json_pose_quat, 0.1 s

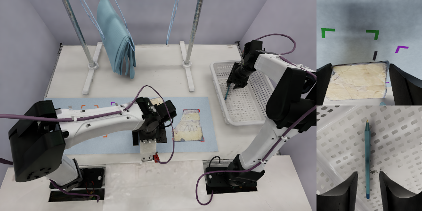R 425 -394 50, 33 -16 -93, -42 -91 1, 30. L 197 29 58, 2 -1 -100, -10 99 -1, 78. Camera -10 7 692, 44 -3 -90, -1 -100 3
{"right": {"position": [0.425, -0.394, 0.050], "rotation": [0.043, 0.960, -0.210, 0.180], "gripper": 0.030}, "left": {"position": [0.197, 0.029, 0.058], "rotation": [0.008, -0.051, 0.999, -0.005], "gripper": 0.078}}

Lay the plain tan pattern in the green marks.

{"left": {"position": [0.186, 0.021, 0.046], "rotation": [0.011, 0.013, 1.000, 0.003], "gripper": 0.037}}
